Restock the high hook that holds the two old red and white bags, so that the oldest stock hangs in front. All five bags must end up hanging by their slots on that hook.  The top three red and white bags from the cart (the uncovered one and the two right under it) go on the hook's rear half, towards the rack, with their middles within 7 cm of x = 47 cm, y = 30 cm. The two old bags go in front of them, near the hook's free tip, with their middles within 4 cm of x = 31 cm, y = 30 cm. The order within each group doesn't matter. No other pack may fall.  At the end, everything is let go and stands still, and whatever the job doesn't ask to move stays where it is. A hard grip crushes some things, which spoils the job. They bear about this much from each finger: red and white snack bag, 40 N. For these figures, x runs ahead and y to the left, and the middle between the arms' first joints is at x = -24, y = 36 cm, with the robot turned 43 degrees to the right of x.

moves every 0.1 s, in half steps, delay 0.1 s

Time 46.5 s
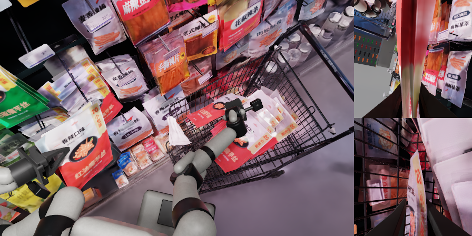C568 R531775367511572568535561429021e479705275 L401662294558552563420522556017e342697232

R461500492e448502496
R470494497
R483488496504502499500
R482486500
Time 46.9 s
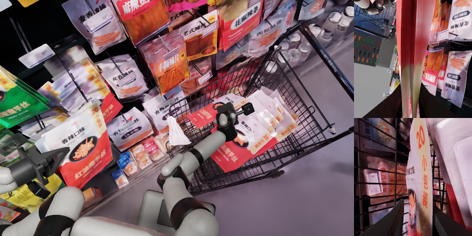C568 R522777363512573568535561429026e468707273 L401662294558552563420522556017e342697232

R484486502
R490488502504500499500
R497488505e496510493
R499486506503500497494e498512490
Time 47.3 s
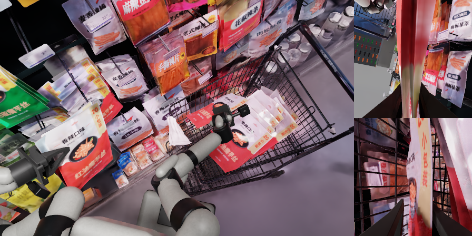C568 R518778362510573568535561429026e464708272 L401662294558552563420522556017e342697232

R500486502503500495494
R503488497503502495488
R502490500503502497492
R500486508503502497492
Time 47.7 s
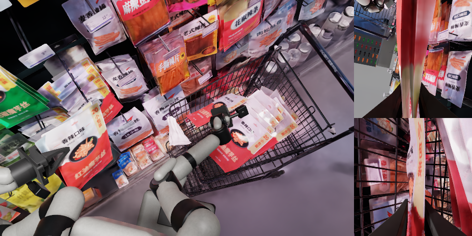C568 R516778361510573568535561429015e462709270 L401662294558552563420522556017e342697232

R504486509503502497494
R506486509503502497495
R509484510503502497495
R509484510503502497504
